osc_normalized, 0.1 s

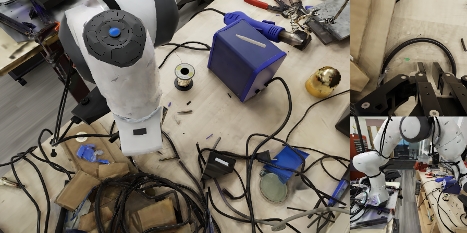R 641 -198 22, -2 1 -100, -10 99 1, 17. Camera 824 -305 555, -30 33 -89, 75 66 0

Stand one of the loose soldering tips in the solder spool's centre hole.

[0.000, 0.000, 0.000, 0.000, 0.000, 0.000, 0.59]
